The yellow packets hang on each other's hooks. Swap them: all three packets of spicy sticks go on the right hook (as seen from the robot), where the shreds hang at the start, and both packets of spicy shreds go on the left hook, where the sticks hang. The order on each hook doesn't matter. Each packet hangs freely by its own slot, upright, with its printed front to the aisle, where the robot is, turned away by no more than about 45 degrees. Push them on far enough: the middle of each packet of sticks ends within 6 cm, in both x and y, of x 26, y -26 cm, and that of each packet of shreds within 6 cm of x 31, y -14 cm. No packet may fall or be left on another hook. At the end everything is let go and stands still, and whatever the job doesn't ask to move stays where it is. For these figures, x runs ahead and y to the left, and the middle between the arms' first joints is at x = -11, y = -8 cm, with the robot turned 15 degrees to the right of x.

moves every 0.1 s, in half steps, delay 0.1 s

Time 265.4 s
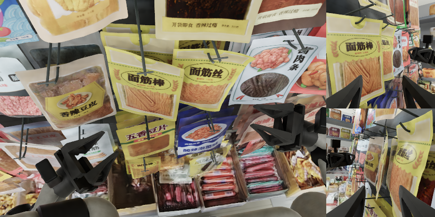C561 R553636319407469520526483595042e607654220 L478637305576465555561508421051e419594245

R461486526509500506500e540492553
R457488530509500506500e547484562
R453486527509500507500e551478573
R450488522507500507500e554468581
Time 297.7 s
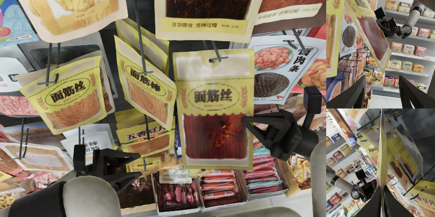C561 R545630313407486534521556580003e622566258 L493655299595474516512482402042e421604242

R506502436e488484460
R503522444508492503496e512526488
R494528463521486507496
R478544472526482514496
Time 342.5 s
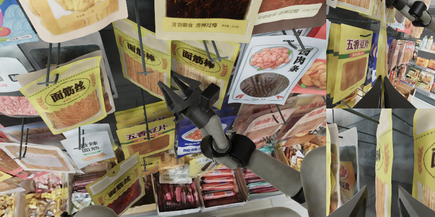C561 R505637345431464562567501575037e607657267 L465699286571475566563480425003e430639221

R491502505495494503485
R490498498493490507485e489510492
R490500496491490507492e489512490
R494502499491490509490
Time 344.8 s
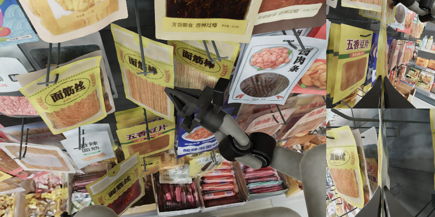C561 R506635335416475547544517588003e621639271 L465699286571475566563480425003e430639221

R514490450482476499497
R509484455478482499497e520378529
R508480461474488496497
R510474465474490496497
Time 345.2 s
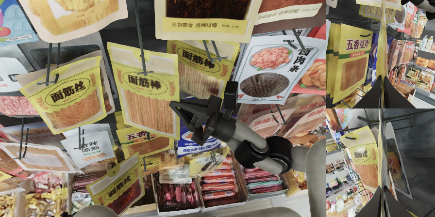C561 R509633325410481538531532589003e627616277 L465699286571475566563480425003e430639221

R510478465474492496497
R507478467478490497497
R506480473480488499497
R505480479484488501497
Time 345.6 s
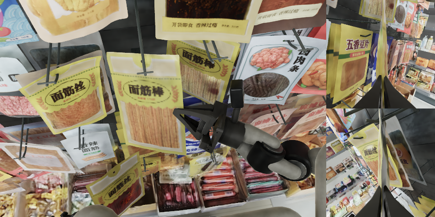C561 R510629318407489535526549583003e627598276 L465699286571475566563480425003e430639221

R505482479484488501497
R504484476488492500497
R503486478494494499497
R502486476
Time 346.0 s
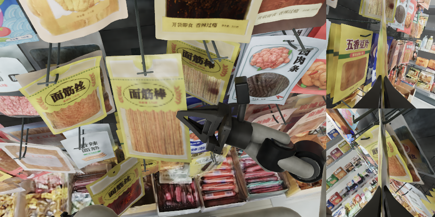C561 R512626314405491531521558579003e626587272 L465699286571475566563480425003e430639221

R502488474496498499497
R502492472
R505492470
R507496455
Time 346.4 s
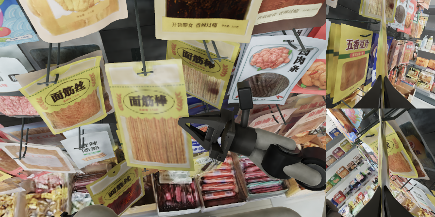C561 R512625310405493531520560577003e626582267 L465699286571475566563480425003e430639221

R507498440
R530504462510496504497
R553510486517492507497
R570524507515494504497
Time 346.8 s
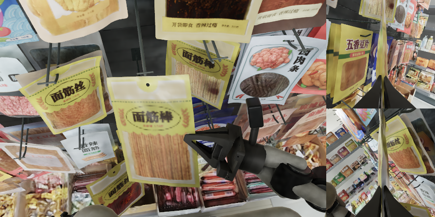C561 R516624301405489528516557580003e625578261 L465699286571475566563480425003e430639221

R569520513515496506497
R558514517513498506497
R556512515512500502497
R562508518514502500497
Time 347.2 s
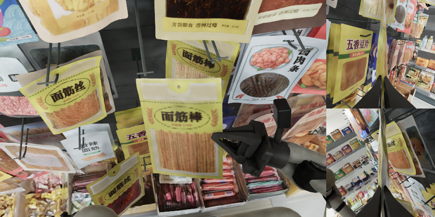C561 R530628304404483524513549587003e625576257 L465699286571475566563480425003e430639221

R562506520514504500497
R539508512506502499497
R527504510506502499497
R526500512508500501497
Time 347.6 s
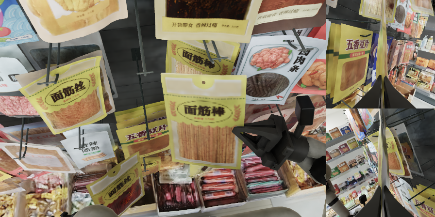C561 R540629308405480524514541590003e625575255 L465699286571475566563480425003e430639221

R528504515506502501497
R523506510504502501497
R515502506
R505498509
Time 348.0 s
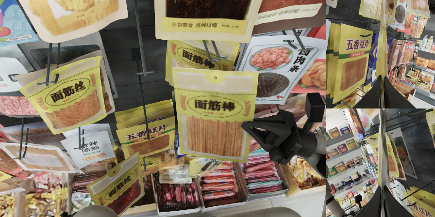C561 R545630311405479525516537591003e625575256 L465699286571475566563480425003e430639221

R498500510
R496500510
R494500511
R494500511
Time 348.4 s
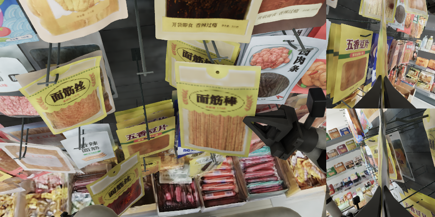C561 R545629314406478525516536592003e625575257 L465699286571475566563480425003e430639221

R497502508
R498504502
R498504500
R496502499
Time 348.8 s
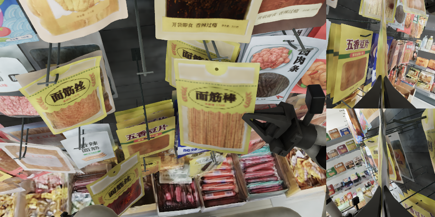C561 R545628315406478525516536592003e625575257 L465699286571475566563480425003e430639221

R496502499
R496502497
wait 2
R499506504
R498508510498504500497
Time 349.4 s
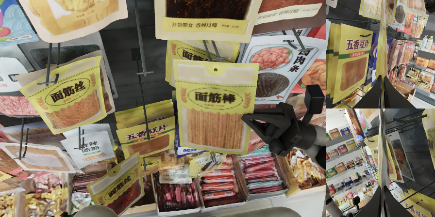C561 R545629315405478524515537592003e626576258 L465699286571475566563480425003e430639221

R498506512498504502497
R498504512
R498502514
R500500510
